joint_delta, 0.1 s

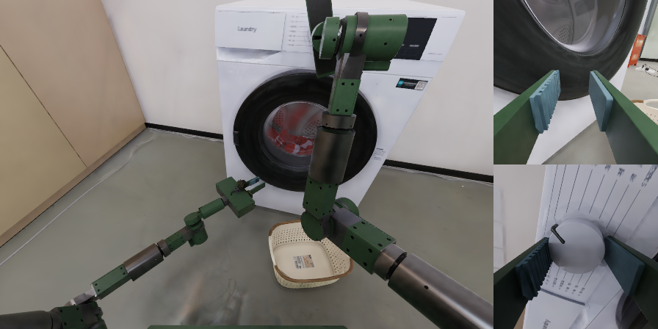R joints 165 -120 -88 -90 -43 80 72, 746 -183 805, 97 -23 -11, -18 -31 -93, 54. L joints -107 -89 139 -75 49 -9 -63, 687 -46 316, 58 -81 -1, -81 -58 0, 31. Torso joints 155. Base. Camera 139 -2 893, 75 1 -66, 0 -100 0

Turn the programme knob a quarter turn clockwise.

R499493508501492495658488 L500500500500500500500501 B500500500
